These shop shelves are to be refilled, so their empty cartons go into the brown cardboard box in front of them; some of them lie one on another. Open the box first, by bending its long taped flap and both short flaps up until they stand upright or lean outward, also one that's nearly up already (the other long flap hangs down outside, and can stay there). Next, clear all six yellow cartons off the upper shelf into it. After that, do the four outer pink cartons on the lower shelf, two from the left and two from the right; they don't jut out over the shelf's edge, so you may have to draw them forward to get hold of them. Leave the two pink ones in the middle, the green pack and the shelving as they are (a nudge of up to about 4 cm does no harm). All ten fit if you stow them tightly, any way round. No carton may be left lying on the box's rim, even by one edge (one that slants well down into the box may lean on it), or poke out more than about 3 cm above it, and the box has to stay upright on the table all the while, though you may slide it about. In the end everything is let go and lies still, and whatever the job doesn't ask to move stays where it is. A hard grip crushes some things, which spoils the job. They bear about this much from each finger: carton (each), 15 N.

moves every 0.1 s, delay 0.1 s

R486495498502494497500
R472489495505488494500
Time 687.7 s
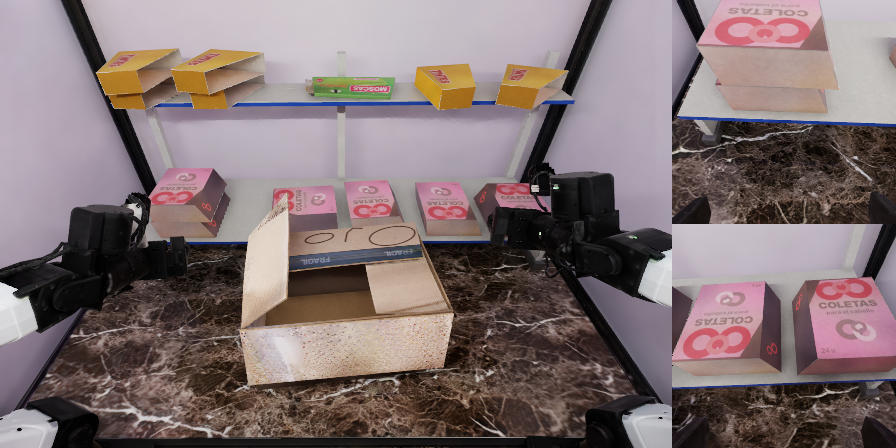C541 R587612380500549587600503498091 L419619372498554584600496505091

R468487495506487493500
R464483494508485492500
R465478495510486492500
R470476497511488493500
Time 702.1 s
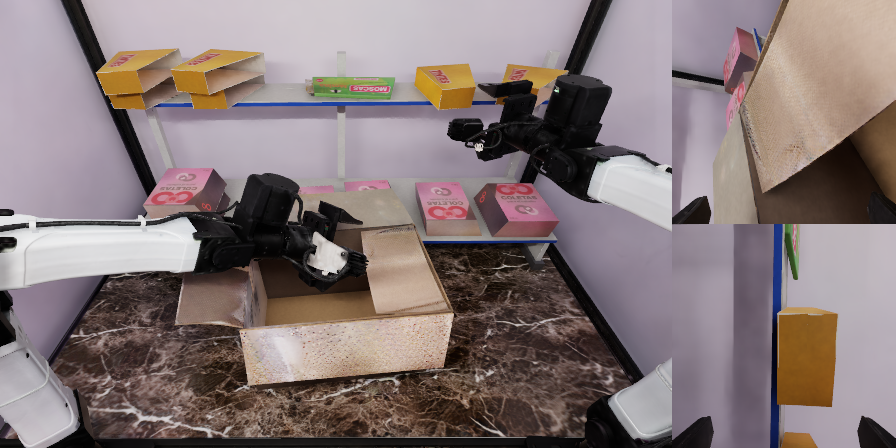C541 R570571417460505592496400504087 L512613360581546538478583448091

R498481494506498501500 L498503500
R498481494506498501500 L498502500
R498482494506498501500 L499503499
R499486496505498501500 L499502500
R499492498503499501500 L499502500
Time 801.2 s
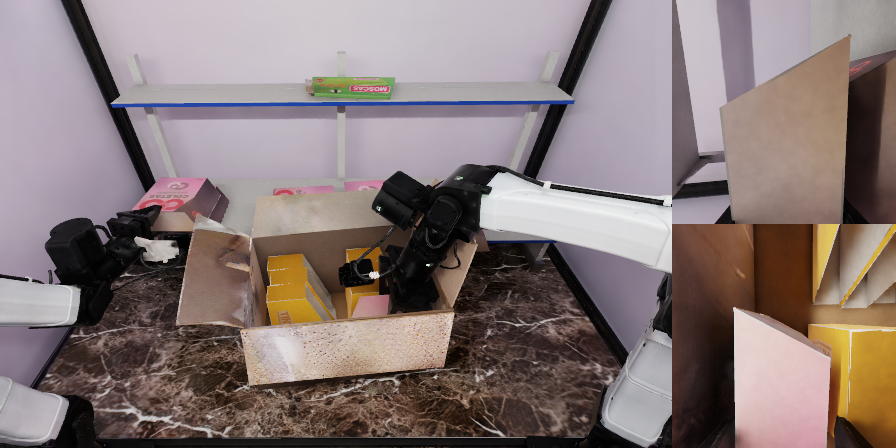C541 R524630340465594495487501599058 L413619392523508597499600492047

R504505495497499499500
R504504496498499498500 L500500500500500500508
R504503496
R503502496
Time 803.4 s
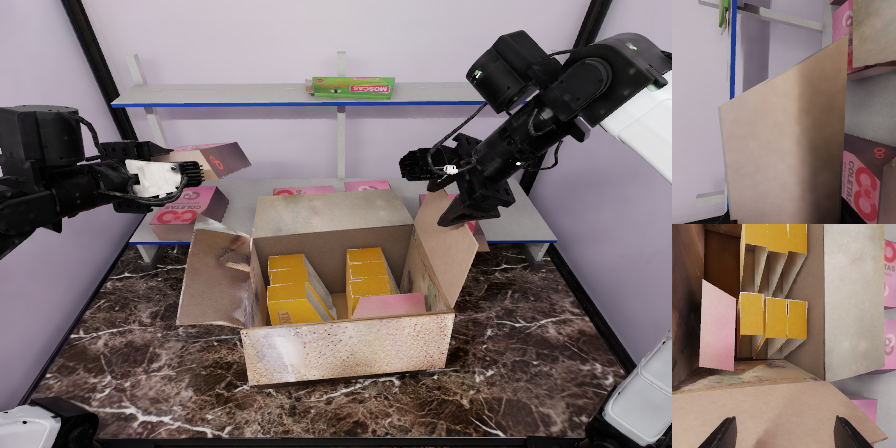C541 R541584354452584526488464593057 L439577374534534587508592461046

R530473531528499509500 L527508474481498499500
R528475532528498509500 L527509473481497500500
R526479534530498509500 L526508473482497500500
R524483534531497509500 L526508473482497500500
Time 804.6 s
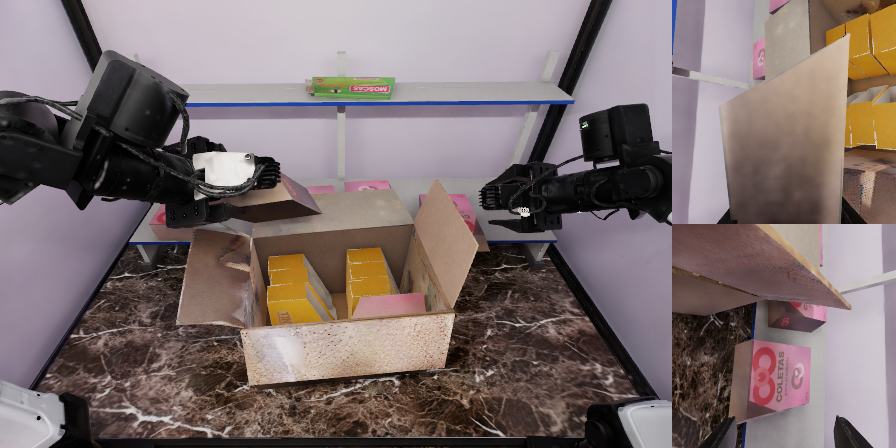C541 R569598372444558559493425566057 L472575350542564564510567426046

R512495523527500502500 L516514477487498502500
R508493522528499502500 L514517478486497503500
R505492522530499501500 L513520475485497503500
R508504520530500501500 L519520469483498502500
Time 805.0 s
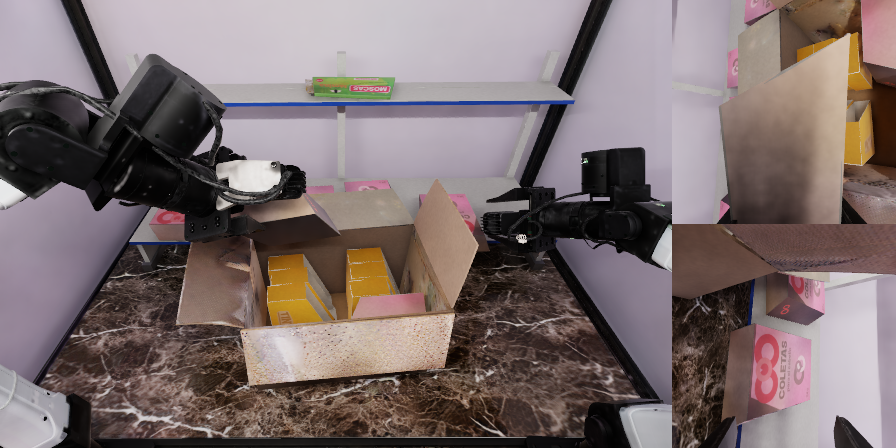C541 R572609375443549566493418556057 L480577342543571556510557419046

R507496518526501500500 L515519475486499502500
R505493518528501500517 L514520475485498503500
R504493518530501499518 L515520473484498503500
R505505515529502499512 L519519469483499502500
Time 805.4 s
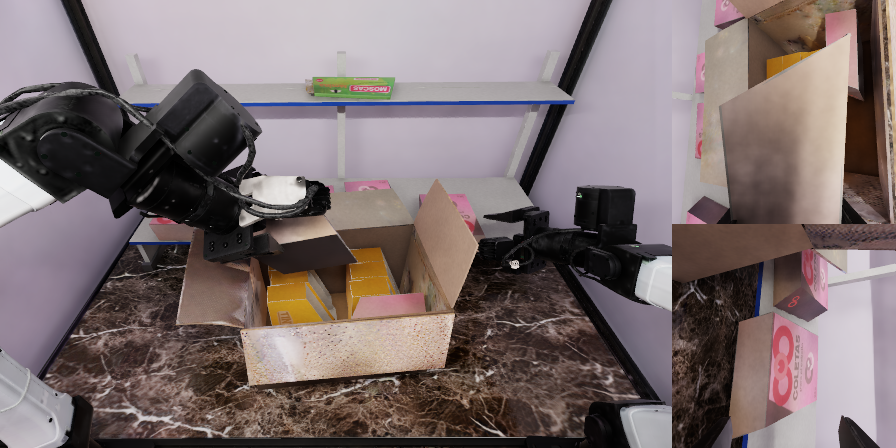C541 R574619377442541571493411545068 L486580335543577547511547412046

R505500514526502499500 L515520473486499503500
R505490515526503499516 L504516483490499504500
R505481515526503499516 L497510491494499503500
R505482512525503499510 L494505496496499503500
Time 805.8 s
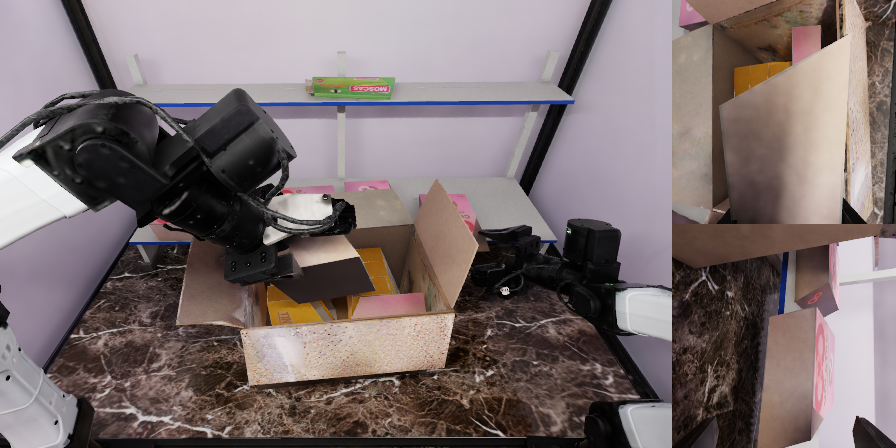C541 R574630377442534574491407536085 L492584329542582538511537408046

R505485510521503499500 L495504497497500503500
R505483510520503499500 L494504497498500503500
R505480511519504500500 L495506497498501503500
R505479511518504500500 L496507498498501503500
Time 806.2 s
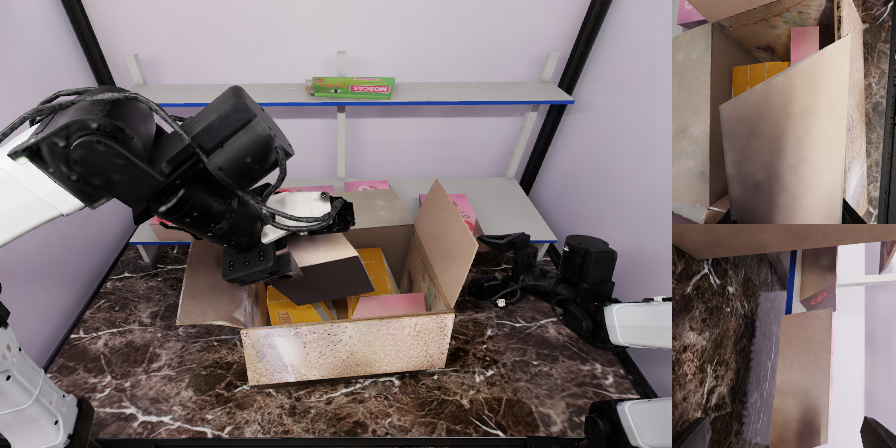C541 R574634376442528577490404528090 L492584328542583537512535407046

R506481510516504500500 L497506499499500503500
R506481510516504500500 L497505499
R506482509515504500500 L498504500
R506481509514504500500 L499503501
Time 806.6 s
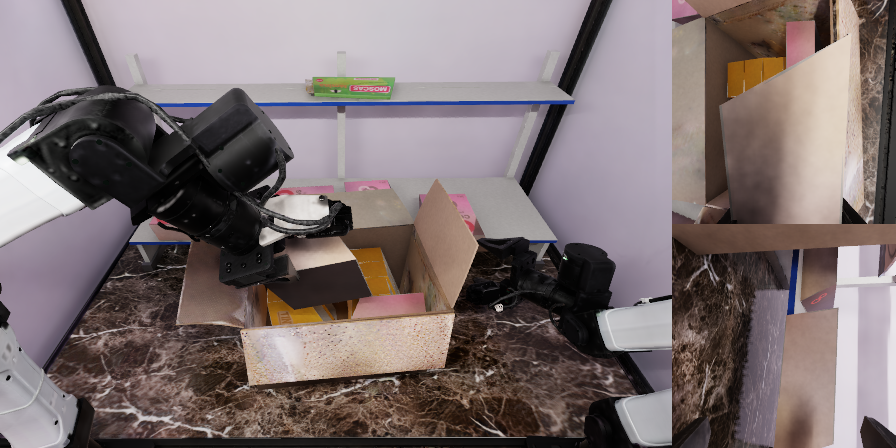C541 R574636376442525578489403523090 L491585327541584536511534407046

R506477510513504500500 L500503501
R506475510513504500500 L500503501
R506477510511504500500 L500503501
R506479510510504500500 L500503501
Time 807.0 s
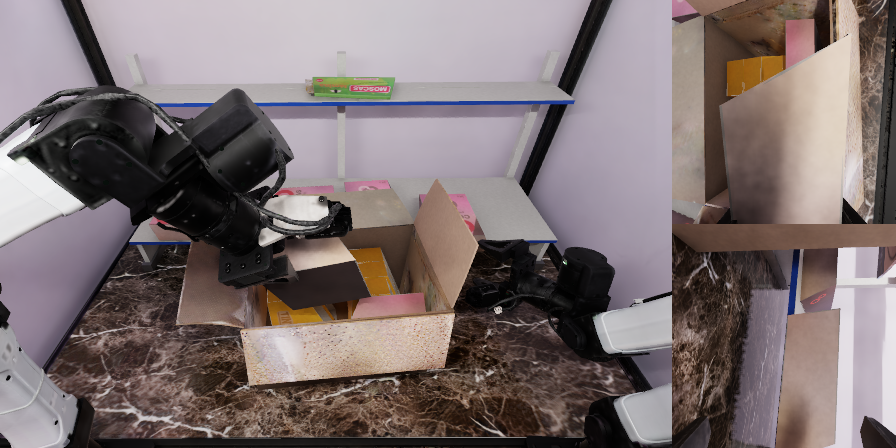C541 R574636376442522579489403520090 L491585327541584536511534407046

R506480509509504500500 L500502501
R505481509509504500500
R505484507507504500500
R503487506506503500500
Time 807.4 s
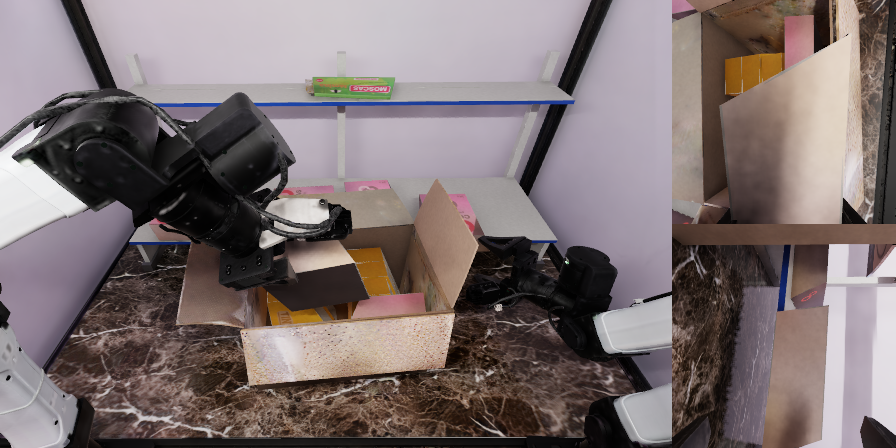C541 R575634377443519580489402515090 L491586327540584536511534407046

R502491504503502501500
R500494503
R499497501
R499497501
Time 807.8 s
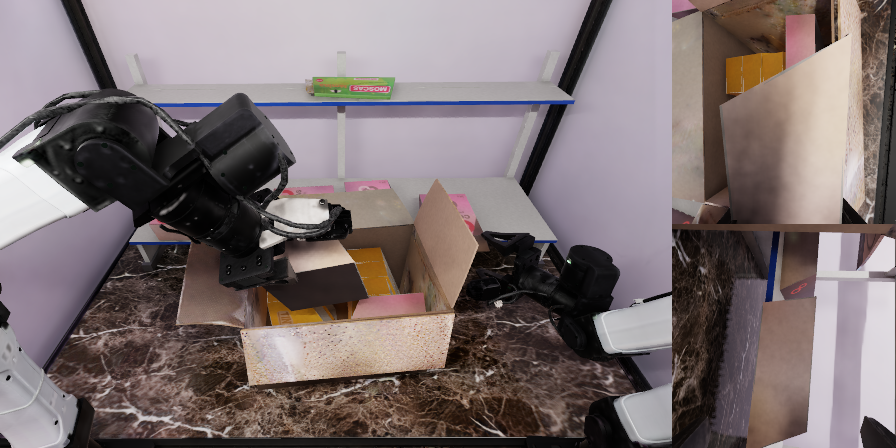C541 R576632379446516582489401512090 L491586328540584536511535407046

R499498501
R499498501
R499499500
hold
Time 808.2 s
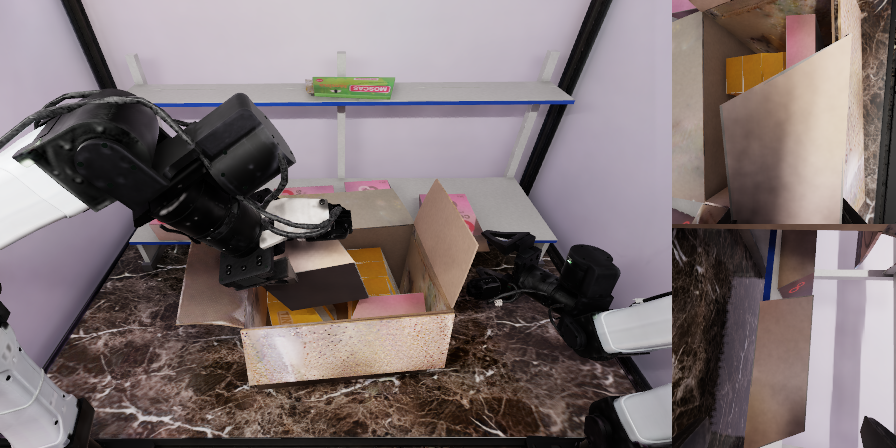C541 R576631379446515583490401511090 L491586328540584536511535407046

hold
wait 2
R496501507 L492504502492500501500
R492501515501499501500 L484508503484499502500
R489501523 L477514504477499504500
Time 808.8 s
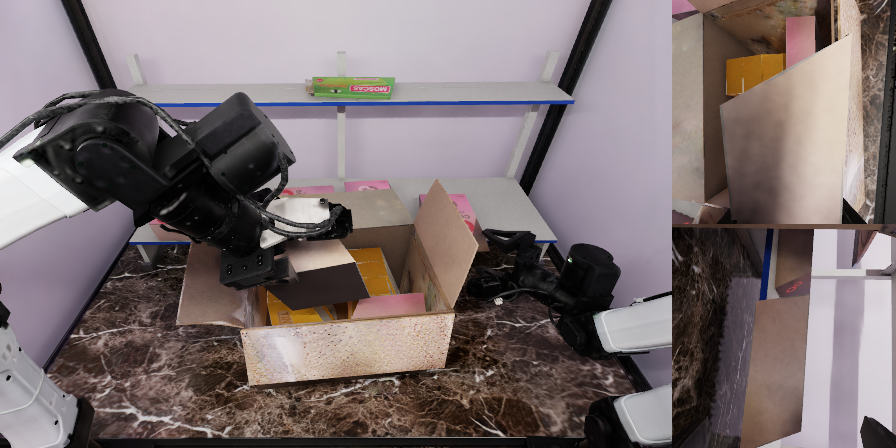C541 R576630380446514583490401511090 L490586328540585535511533406046

R487503525502500501500 L473518503474499505500
R487500525503500502500 L481523497477501506500
R488497525504501502500 L490525492482503506500
R489497526504501502500 L497530491486505507500
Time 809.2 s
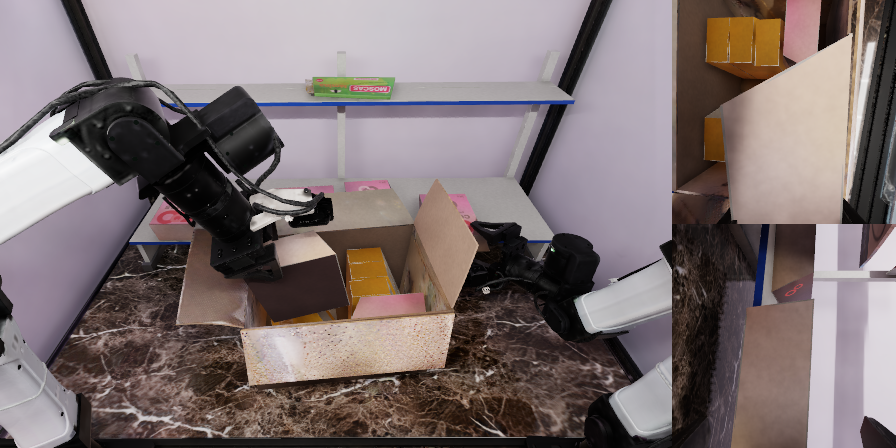C541 R572632387444514582491401511090 L484591333535592520518515403046

R489497525504501502500 L499536493488505509500
R493498517503501502495 L499537498490504509500
R496500509502501501495 L501535500492503507500
R499501502502501500495 L502532501493503505500
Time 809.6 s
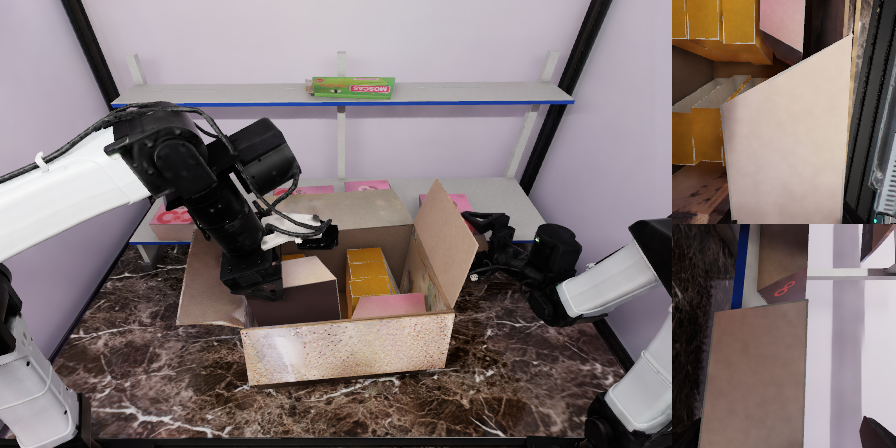C541 R569631394444511582493401508087 L484602332526596511515507401046

R499501501501501500495 L503530502494502504500
R498502501501501500495 L504529503494502503500
R498503500500500500495 L504530503493502502500
R498503500500500500495 L505530502493503501500
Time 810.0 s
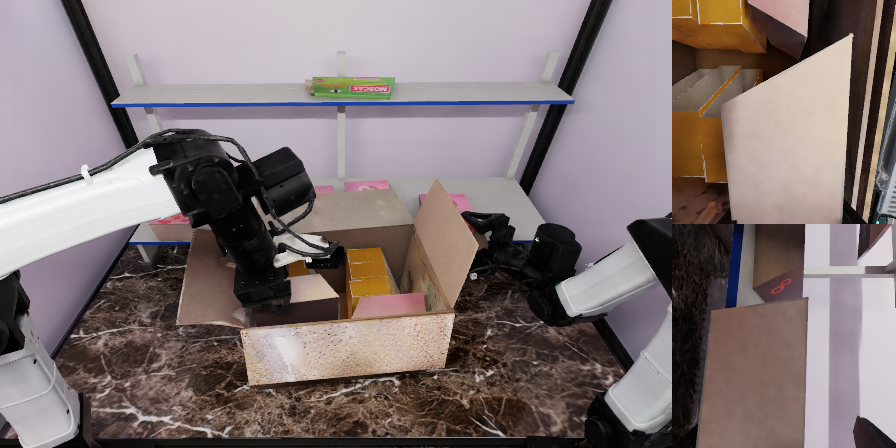C541 R569630395445510583494400507081 L485612333521598507515504401046

R500502500500500500495 L505530502493503501500
R500500500501500500495 L505529501493503501500
R500500500501500500495 L505529501493503500500
R500500500500500500495 L504529501493503500500
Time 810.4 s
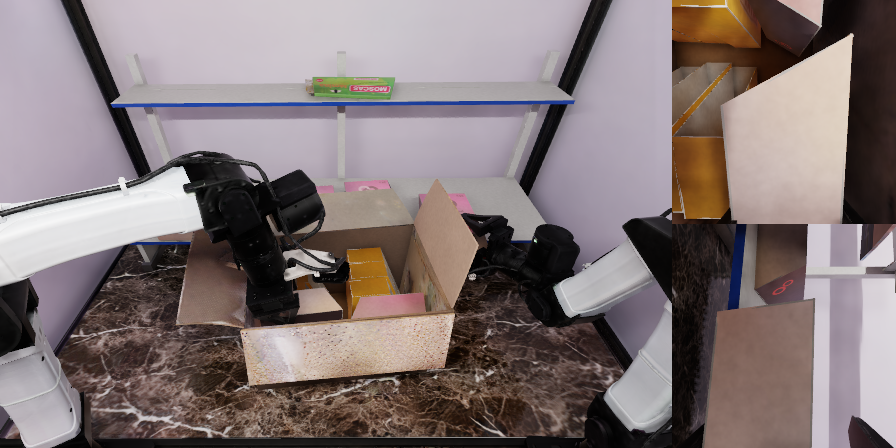C541 R569631395445509583494400507074 L486622334518598503516500401046

R500501499500500500495 L504529501493503500500
R500501499499500500495 L504519500494503500514
R500501499499500500495 L502511499495503499512
R500501499499500500495 L500505496495503500508
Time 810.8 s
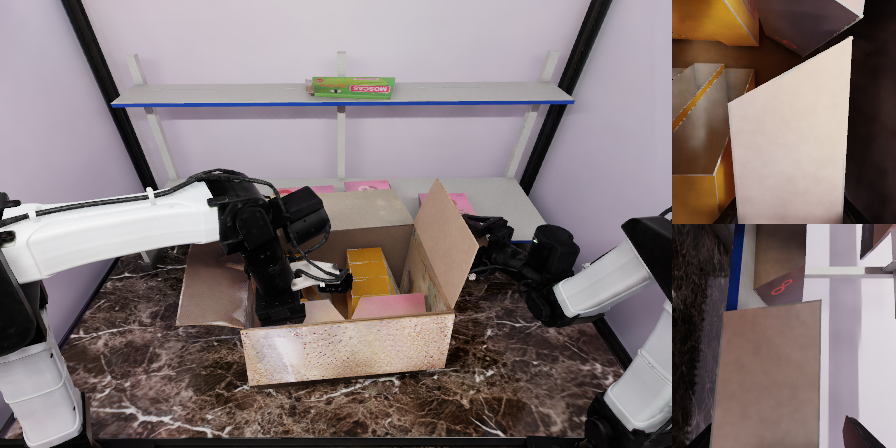C541 R569631395445509583494400507068 L487629336518598501516498401053

R500501499499500500495 L499505493494503500500
R500501499499500500495 L499505493495503501500
R500501499499500500495 L499505493495503501500
R500501499499500500495 L499505492495502501500
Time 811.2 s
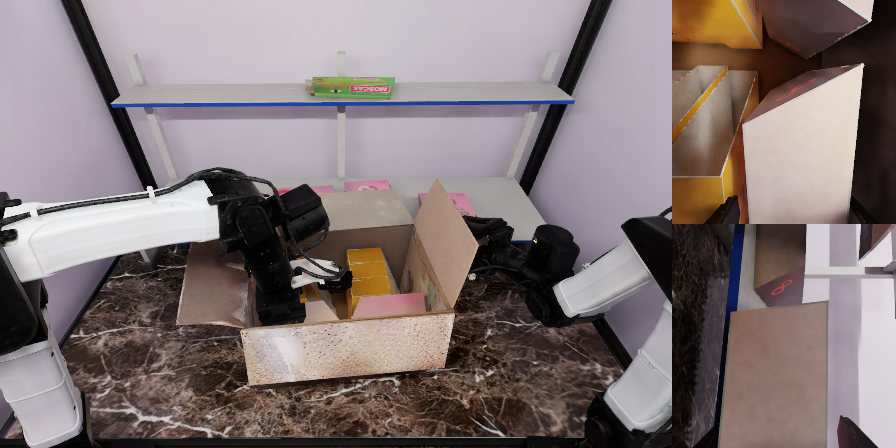C541 R569631395445509583494400507061 L487629336518598500515498401057

R500501499499500500495 L498504493495502501500
R500501499500500500495 L498503494496501501500
R500500499500500500495 L497501494497501501500
R500500499500500500495 L497501495
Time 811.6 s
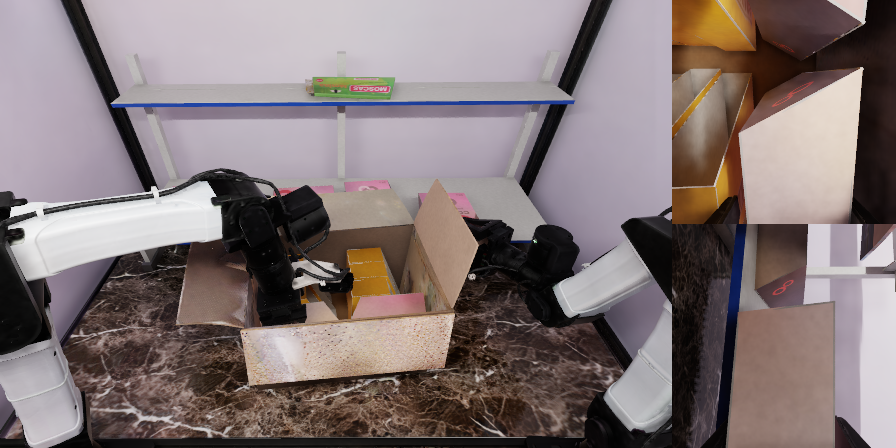C541 R569631395445509583494400507054 L488630336519598498514495401057

R500500499500500500495 L496501496
R500500499500500500495 L497501496
R500500499500500500495 L497501497
R500500499500500500495 L498500498
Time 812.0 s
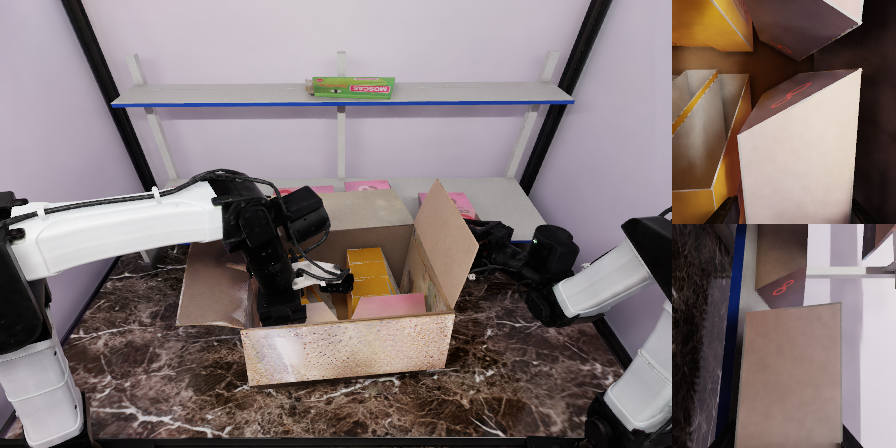C541 R569631395445509583494400507048 L488630335519598497513494401057

R500500499500500500495 L498500498
R500500499500500500495 L498500499
R500500500500500500508 L498500499
L498500499
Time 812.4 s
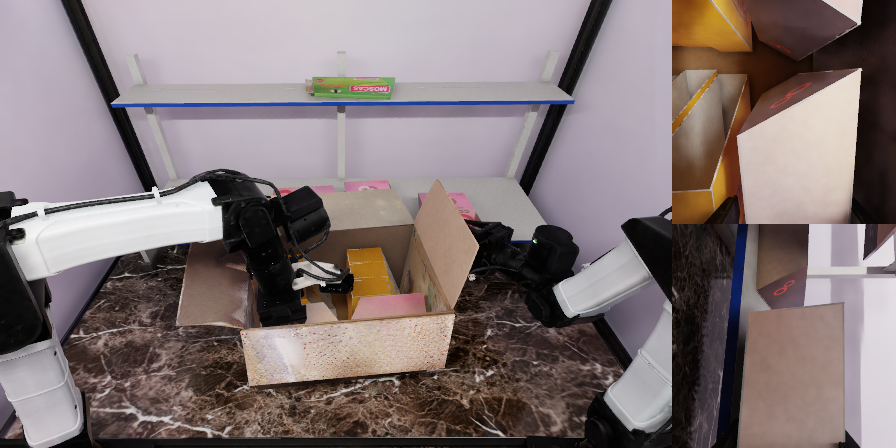C541 R569631395445510583494400507046 L488630335519598497513494401057

L498500499
L498500499
L496490499
L494481500
L492471501
L493461503
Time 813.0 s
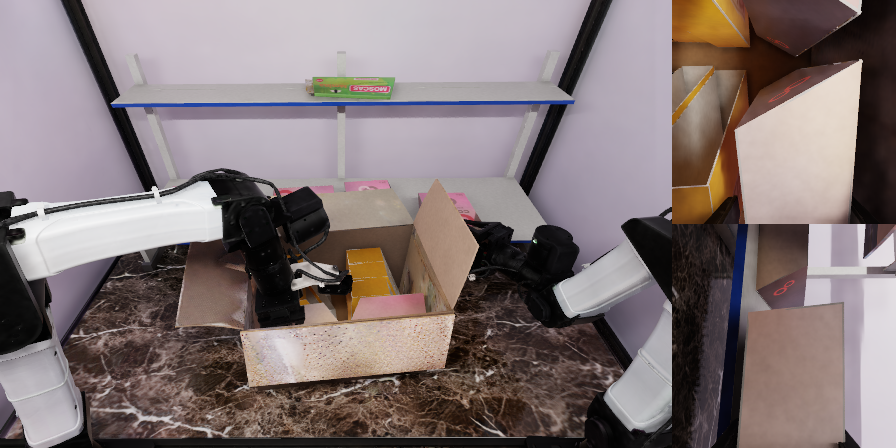C541 R569631395445510583494400507046 L486629334517598495513492401057

L493460519505500498500
L492464535510500498500
L489470548513500498500
L491478545513499499500
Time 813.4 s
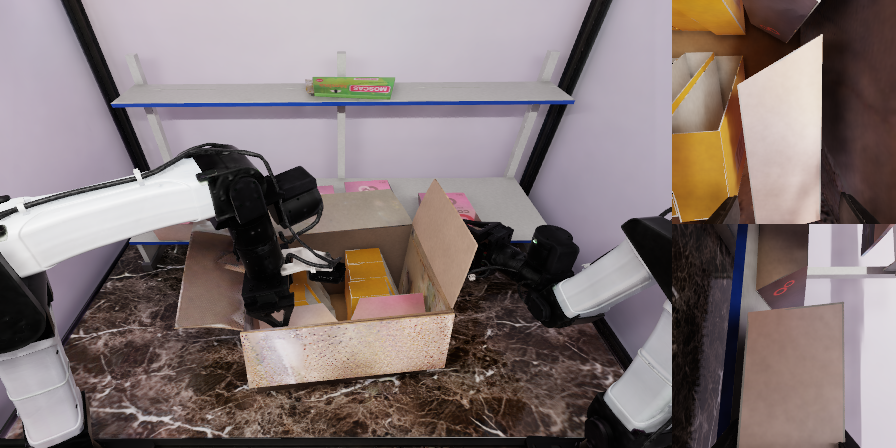C541 R569631395445510583494400507046 L483620335514599493513491401057

L489478548515500499500
L489476550516501499500
L487472558518501499500
L490476551517500498500
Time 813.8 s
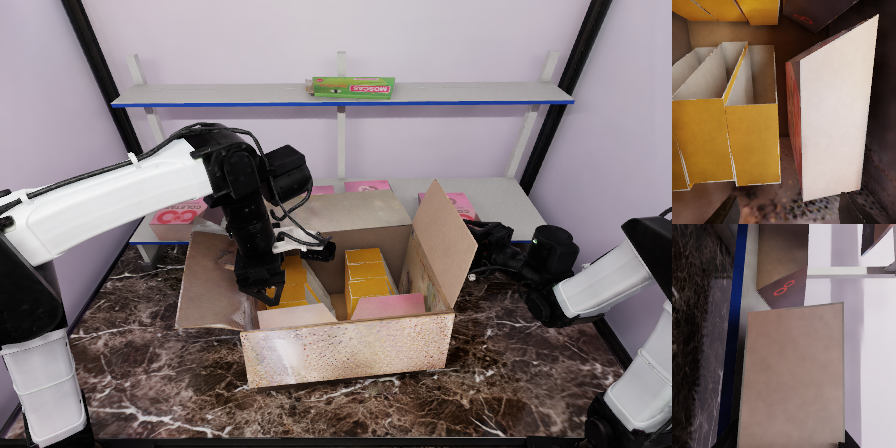C541 R569631395445510583494400507046 L479617344513599498513496401057

L488477550517500499500
L486477550518501499500
L483473558520501499500
L486476552518500499500
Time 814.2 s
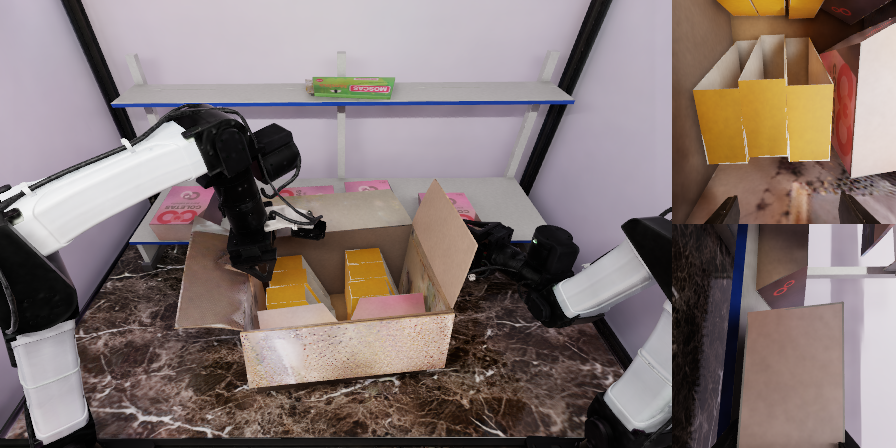C541 R569631395445510583494400507046 L475613353512599505512503401057

R500492497 L485476552519500500500
R500485495 L484477552519501500500
R500479493 L480475559521500500500
R500483494 L483476552520500499500
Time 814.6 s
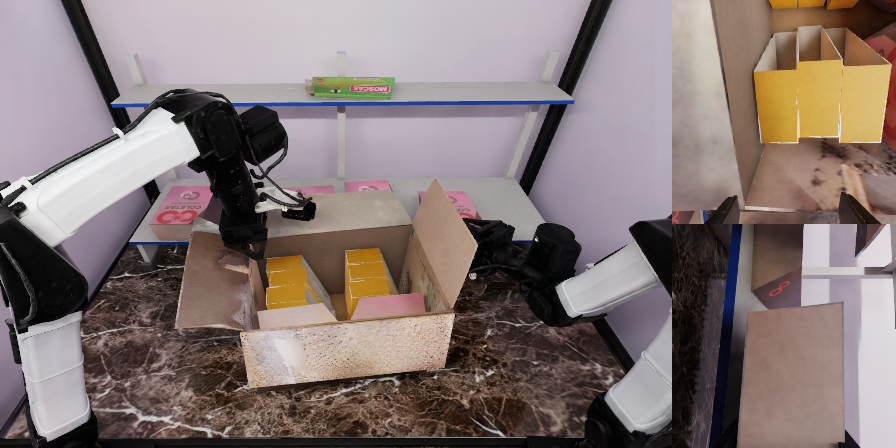C541 R568628394445509583494400507046 L470610363511599512511511401057

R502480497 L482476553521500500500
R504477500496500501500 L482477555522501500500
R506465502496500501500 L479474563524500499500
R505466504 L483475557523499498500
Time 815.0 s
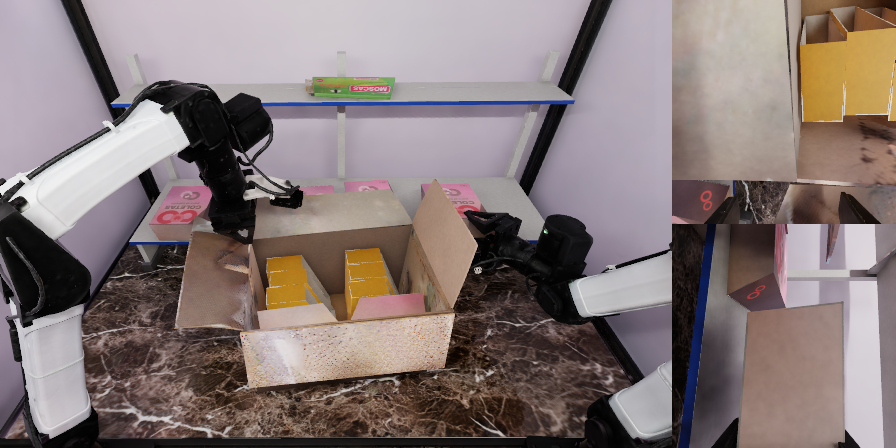C541 R569621392444509583494400507046 L464609372509598519509518402057

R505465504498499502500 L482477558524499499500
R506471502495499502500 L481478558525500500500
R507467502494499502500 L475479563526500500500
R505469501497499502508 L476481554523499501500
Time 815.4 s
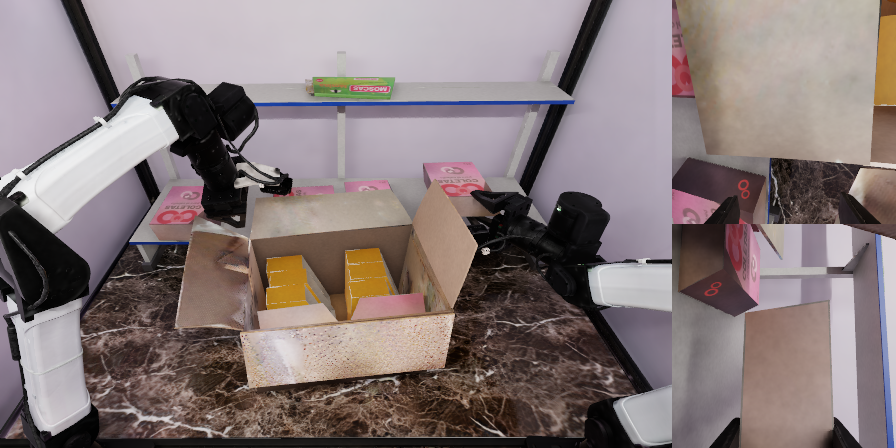C541 R570609392445508583496400507048 L459608382509595529508528404057

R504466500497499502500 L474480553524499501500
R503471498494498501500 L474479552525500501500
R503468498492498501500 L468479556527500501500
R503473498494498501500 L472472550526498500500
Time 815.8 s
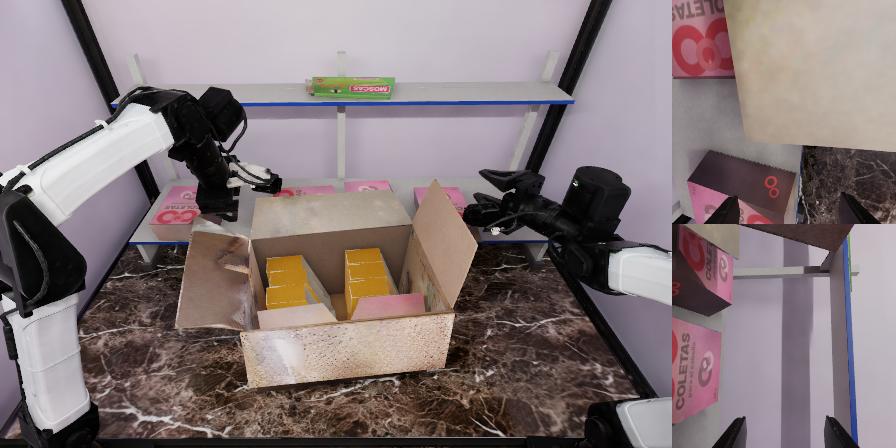C541 R570596392445506583498400506046 L452613392507593535506535406057

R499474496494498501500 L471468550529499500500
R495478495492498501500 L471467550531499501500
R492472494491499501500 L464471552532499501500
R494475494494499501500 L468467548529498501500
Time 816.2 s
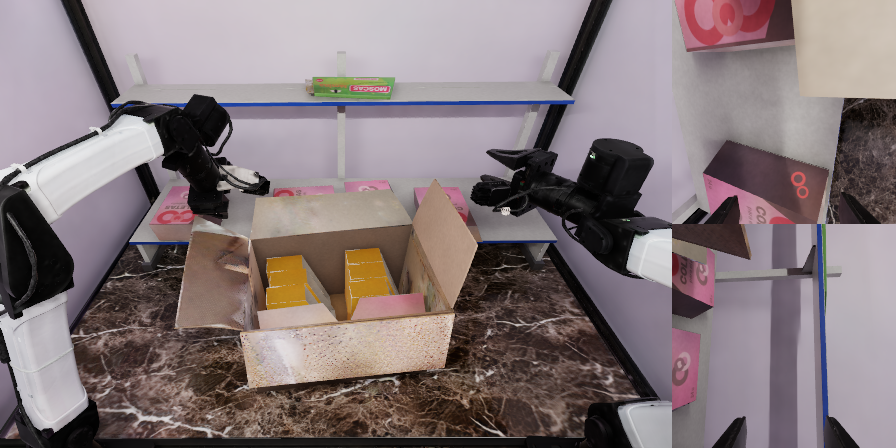C541 R570585391444507582499400508046 L444617400506590544504544410057

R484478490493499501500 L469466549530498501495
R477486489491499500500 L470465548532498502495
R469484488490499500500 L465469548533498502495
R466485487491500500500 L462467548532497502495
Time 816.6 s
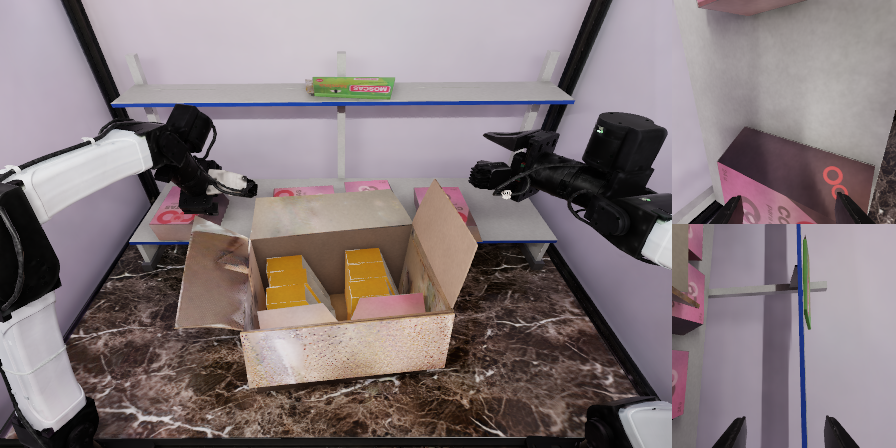C541 R563576387441509580499401511046 L436622407504585553502553415052

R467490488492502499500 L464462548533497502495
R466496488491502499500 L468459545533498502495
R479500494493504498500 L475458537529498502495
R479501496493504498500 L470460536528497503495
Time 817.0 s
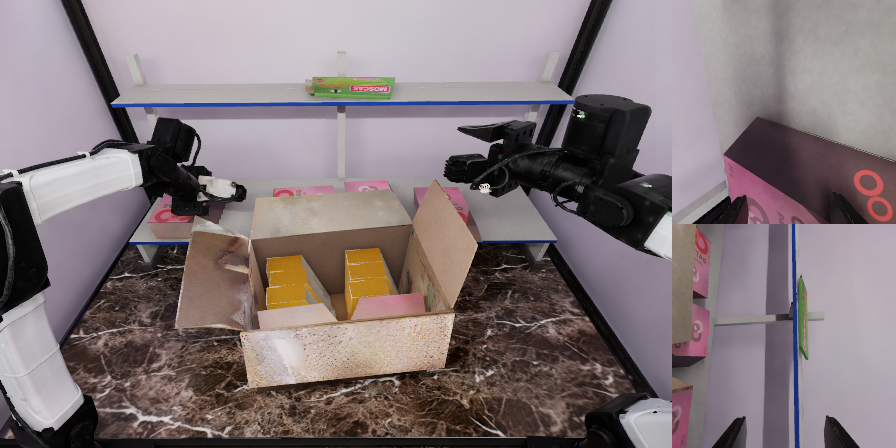C541 R550571380437513577499401516046 L430625413505577564500564423046

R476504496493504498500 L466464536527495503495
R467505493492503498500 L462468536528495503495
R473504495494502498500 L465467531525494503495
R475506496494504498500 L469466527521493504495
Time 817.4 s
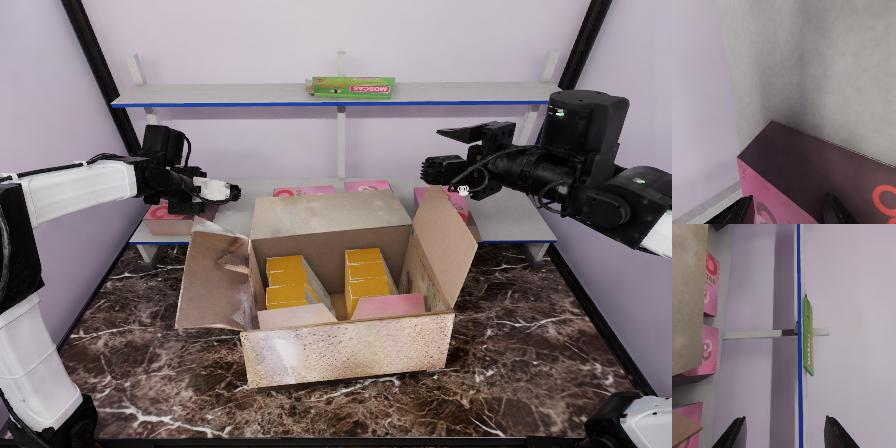C541 R540570375436517575497402520046 L426625418507569572499572431039

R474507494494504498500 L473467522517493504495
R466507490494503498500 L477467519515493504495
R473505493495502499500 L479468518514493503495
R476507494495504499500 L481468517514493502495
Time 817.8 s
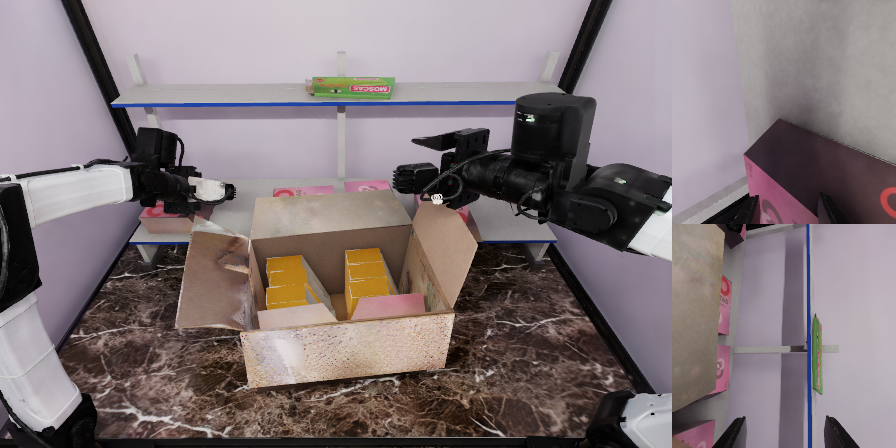C541 R530572370436522574496403525046 L423625420506566575498575434032

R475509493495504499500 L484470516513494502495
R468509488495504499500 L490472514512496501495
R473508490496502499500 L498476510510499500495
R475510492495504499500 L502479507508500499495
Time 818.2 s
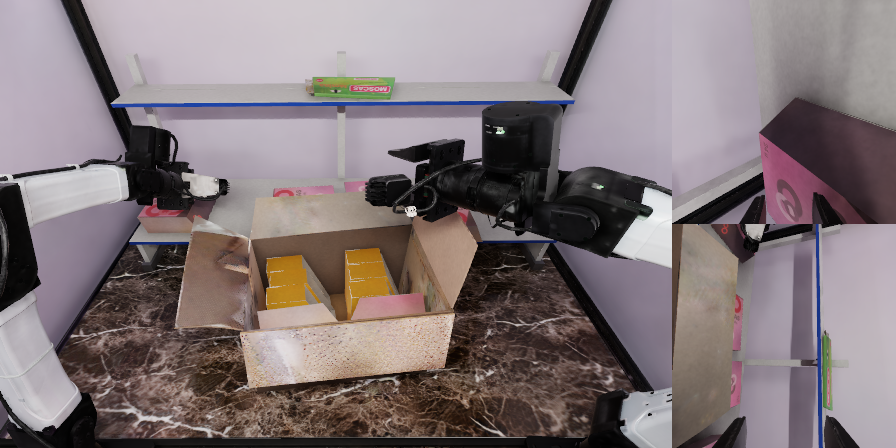C541 R521574364436525572495404529046 L418622423500561579499579439025

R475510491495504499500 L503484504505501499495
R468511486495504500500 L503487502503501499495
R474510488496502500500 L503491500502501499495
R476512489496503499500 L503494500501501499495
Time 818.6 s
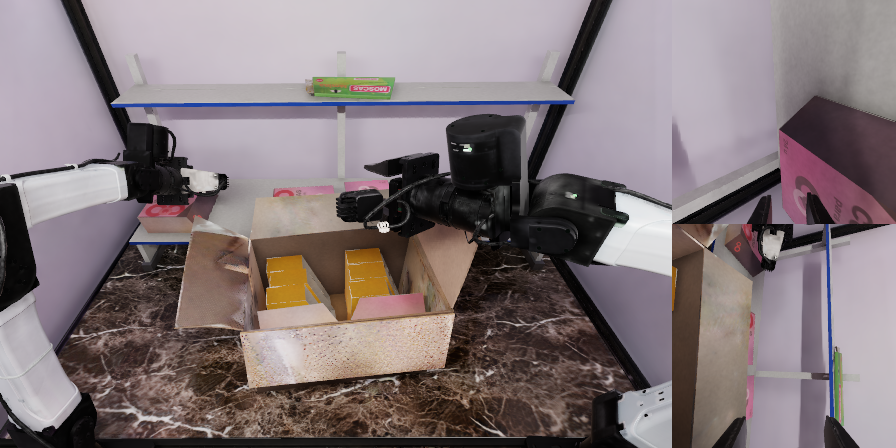C541 R512577358436529571494406533046 L418619425499557582500582443019

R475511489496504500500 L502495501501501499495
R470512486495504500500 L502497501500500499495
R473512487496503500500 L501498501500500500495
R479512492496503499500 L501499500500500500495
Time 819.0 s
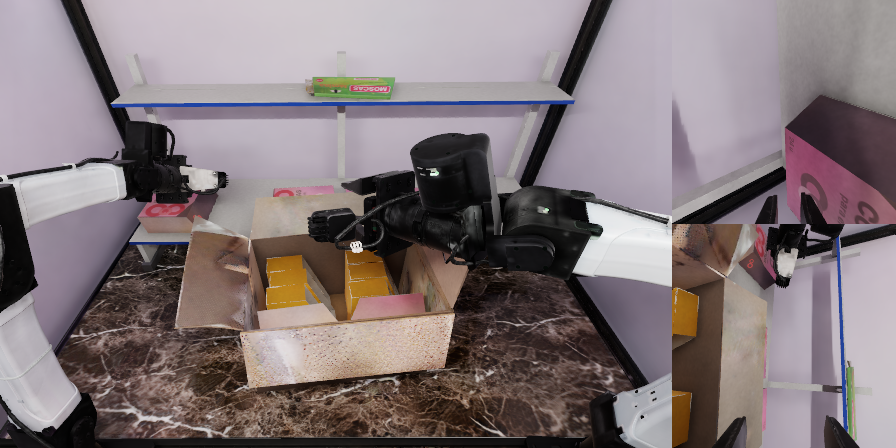C541 R504581352435532570494407536046 L418617425499556583500583444012

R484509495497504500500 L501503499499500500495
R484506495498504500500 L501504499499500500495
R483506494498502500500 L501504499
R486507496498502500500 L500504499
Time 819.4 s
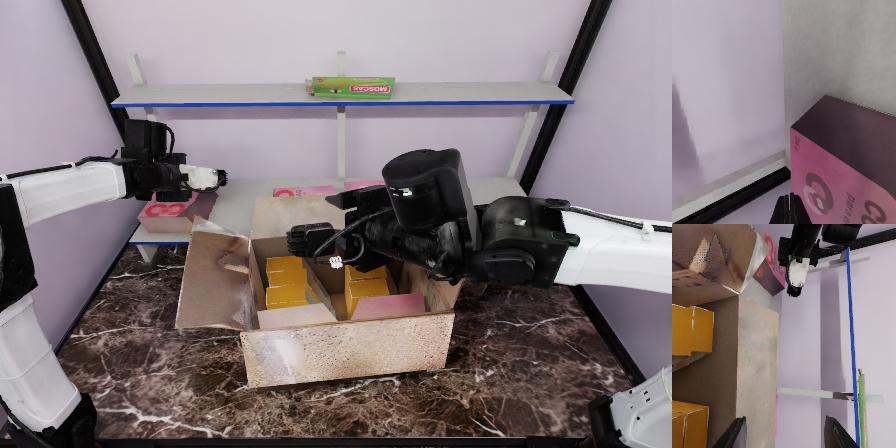C541 R499583349436534569494408539046 L418617425500556583500583444000

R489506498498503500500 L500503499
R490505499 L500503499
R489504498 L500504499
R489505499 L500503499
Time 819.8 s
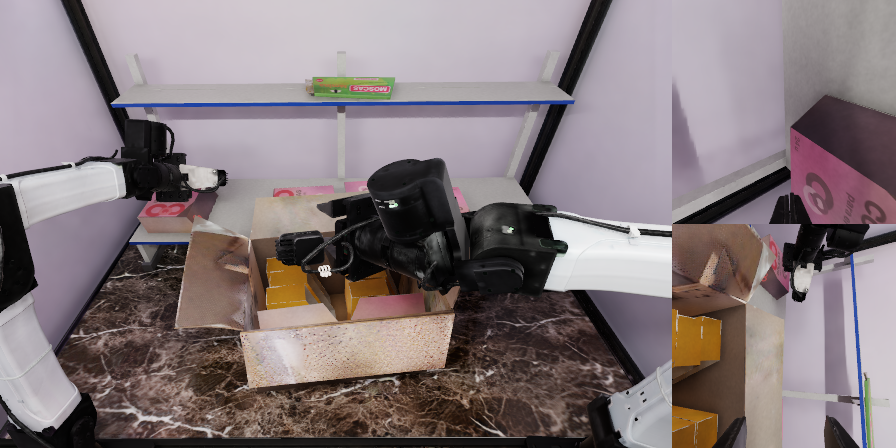C541 R496585346437534569495409541046 L418617425500556583500583444000

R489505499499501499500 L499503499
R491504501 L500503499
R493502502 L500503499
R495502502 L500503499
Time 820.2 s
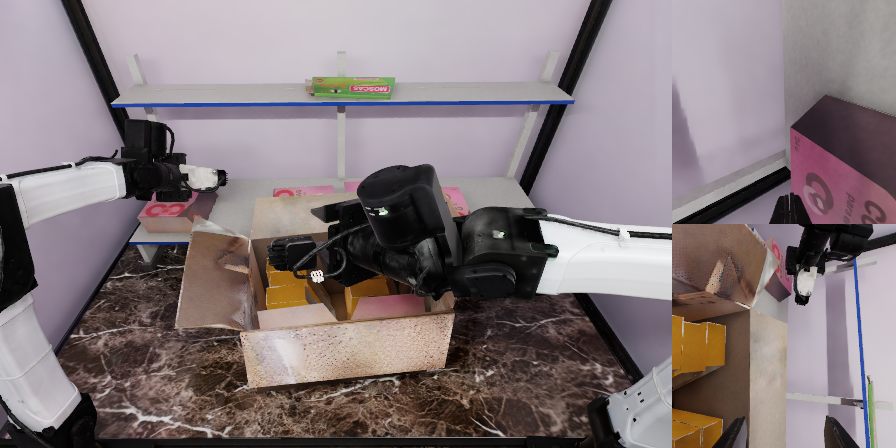C541 R494586345437535569495409541046 L418617425500556583500583444000

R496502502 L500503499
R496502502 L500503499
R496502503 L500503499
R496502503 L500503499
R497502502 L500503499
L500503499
